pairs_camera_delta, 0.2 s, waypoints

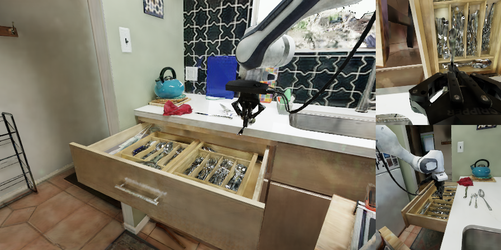R 234 -5 730, 0 93 36, -82 -20 53, 6. Camera 298, 0 -94 -34

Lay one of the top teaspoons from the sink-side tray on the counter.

position x=+31 y=-29 z=+20 rotation rx=-1.0 ry=+1.0 rz=+0.4 grip=-6
